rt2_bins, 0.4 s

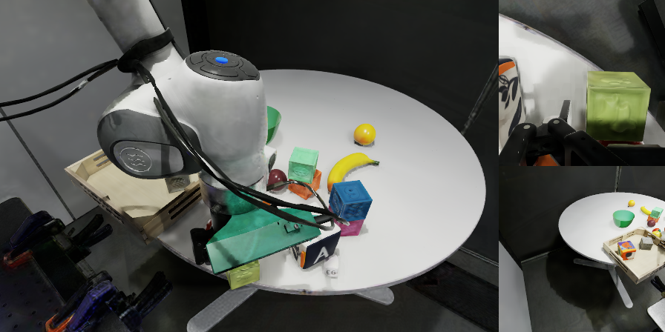R 382 -256 44, 0 0 -100, -86 50 0, 84. Camera 190 -448 487, 58 50 -65, 63 -77 -3

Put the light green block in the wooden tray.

0 128 128 126 128 128 128 12
